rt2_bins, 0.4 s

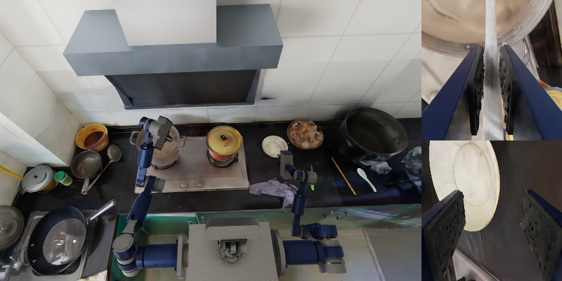R 558 -367 84, 68 -1 -73, -73 0 -68, 40. L 586 286 310, 33 -15 -93, 84 -41 36, 11. Camera -86 47 1338, 54 1 -84, -2 -100 -3

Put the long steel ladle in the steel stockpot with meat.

0 128 128 128 128 128 128 137 129 135 114 109 144 129 255
